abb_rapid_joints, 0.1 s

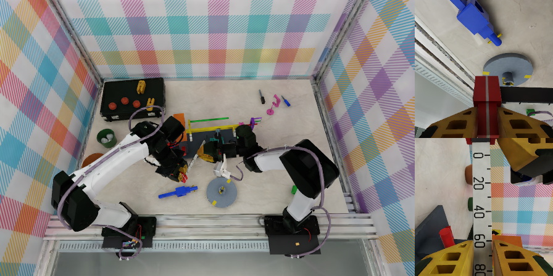R joints 35 99 36 47 -57 -100, 238 33 144, -4 99 -15, 4 16 99, 15. L joints -40 79 68 -74 23 -104, 145 98 165, -19 -36 -91, 89 -46 -1, 14. Camera -163 1 960, 50 1 -87, -1 -100 -1
T_ROB_R: MoveAbsJ [35.0,98.6,36.0,47.1,-56.7,-100.1], vmax, fine, tool0;
T_ROB_R: g_MoveTo 14.7;
T_ROB_L: MoveAbsJ [-40.0,78.8,68.5,-74.1,22.9,-103.9], vmax, fine, tool0;
T_ROB_L: g_MoveTo 13.6;

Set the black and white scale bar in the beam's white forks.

T_ROB_R: MoveAbsJ [34.6,99.0,36.1,47.2,-57.0,-99.8], vmax, fine, tool0;
T_ROB_R: g_MoveTo 0.0;
T_ROB_L: MoveAbsJ [-40.5,77.4,67.2,-72.8,22.2,-104.3], vmax, fine, tool0;
T_ROB_L: g_MoveTo 0.0;
